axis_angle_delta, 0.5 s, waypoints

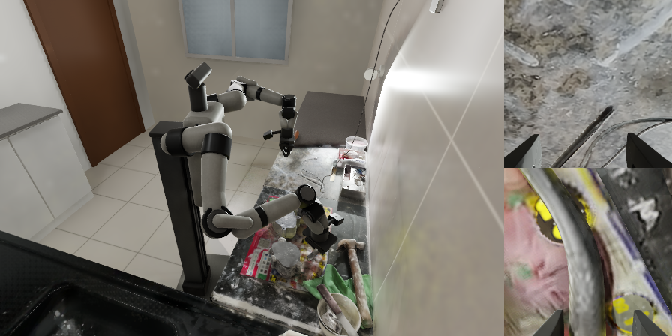R 489 -247 25, 14 15 -98, 72 -70 0, 33. L 365 214 146, 2 -1 -100, 3 100 -1, 42. Base. Camera 310 -890 803, -8 82 -56, 100 10 0

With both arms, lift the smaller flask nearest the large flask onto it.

right position: -3.0 0.8 7.5; rotation: 0.33 -0.40 0.86 13.1; gripper: 3.9
left position: -1.8 -9.8 -1.1; rotation: -0.19 -0.49 -0.85 24.2; gripper: 4.2
base: 0.0 0.0 0.1
